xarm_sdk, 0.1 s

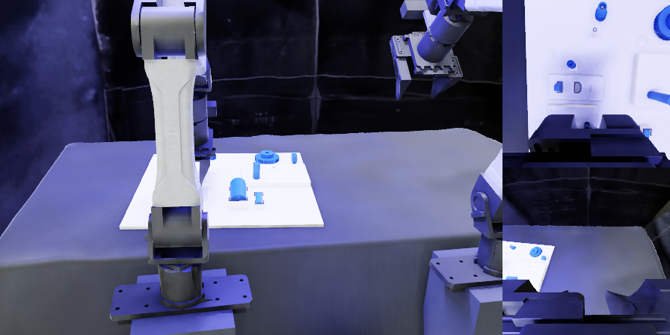R 330 -249 209, 70 0 -71, -1 -100 -1, 74. L 323 217 34, 27 -2 -96, -8 -100 0, 10. Camera -576 231 441, 92 -13 -38, -14 -99 0
right.set_servo_cartesian([330.4, -249.2, 208.7, -179.4, -44.5, -0.8])
right.set_gripper_position(850)
left.set_servo_cartesian([322.7, 217.1, 33.8, -180.0, -15.5, -4.6])
left.set_gripper_position(111)

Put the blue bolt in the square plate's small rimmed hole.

right.set_servo_cartesian([330.4, -249.3, 208.5, -179.4, -44.4, -0.7])
left.set_servo_cartesian([323.2, 217.0, 35.4, -180.0, -15.5, -4.6])
left.set_gripper_position(294)
